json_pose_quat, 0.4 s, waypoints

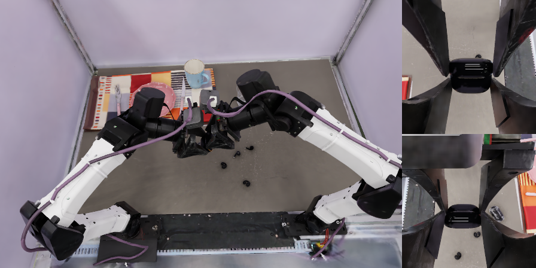R 174 31 322, 0 87 -50, 100 0 0, 51. L 174 46 289, 2 -91 -41, -100 -2 0, 54. Camera -179 29 951, 50 3 -87, -1 -100 -5
{"right": {"position": [0.174, 0.031, 0.322], "rotation": [0.353, -0.613, -0.611, -0.355], "gripper": 0.051}, "left": {"position": [0.174, 0.046, 0.289], "rotation": [0.379, 0.598, -0.590, 0.388], "gripper": 0.054}}

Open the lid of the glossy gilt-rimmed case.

{"right": {"position": [0.173, 0.033, 0.327], "rotation": [0.359, -0.611, -0.609, -0.357], "gripper": 0.041}, "left": {"position": [0.174, 0.046, 0.292], "rotation": [0.379, 0.597, -0.591, 0.388], "gripper": 0.013}}
